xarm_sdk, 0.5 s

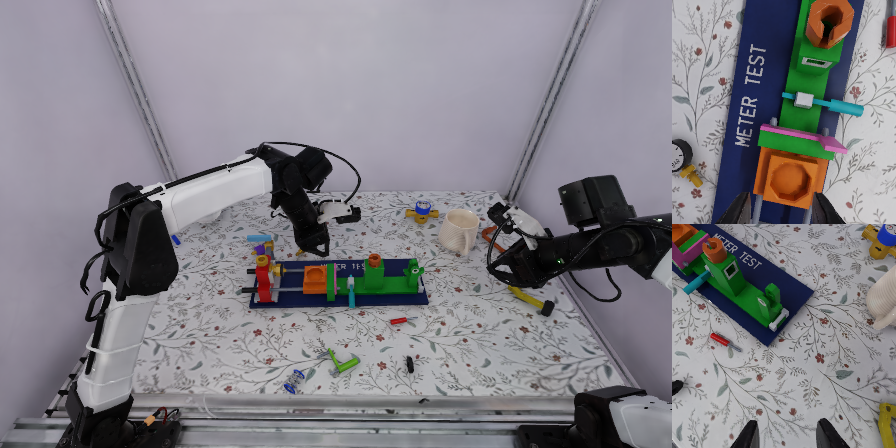R 249 -290 204, 50 44 -74, 66 -75 0, 33. L 355 52 151, 10 -34 -94, -98 -20 -3, 36. Camera -173 6 660, 77 2 -64, 1 -100 -2
right.set_servo_cartesian([249.0, -290.2, 204.4, 180.0, -41.9, 41.4])
right.set_gripper_position(310)
left.set_servo_cartesian([354.9, 52.3, 150.5, -178.1, -20.7, -79.0])
left.set_gripper_position(340)

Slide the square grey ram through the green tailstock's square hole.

right.set_servo_cartesian([249.0, -290.1, 204.4, 179.9, -42.0, 41.5])
right.set_gripper_position(308)
left.set_servo_cartesian([428.8, 74.0, 158.0, -175.6, -29.1, -63.9])
left.set_gripper_position(342)
